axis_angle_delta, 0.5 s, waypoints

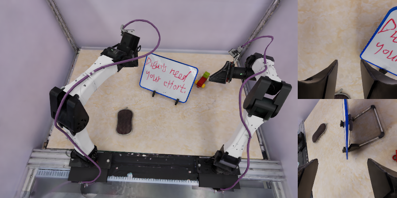R 409 -284 181, 28 94 -22, 67 -35 -65, 82. L 448 139 234, 75 6 -65, 6 -100 -1, 37. Camera -113 16 861, 49 2 -87, 5 -100 0

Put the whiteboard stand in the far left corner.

right position: 3.1 7.7 -2.0; rotation: -0.16 0.03 0.99 4.3; gripper: 5.7
left position: 0.0 0.0 -0.4; rotation: 0.36 0.85 0.38 0.5; gripper: 8.8
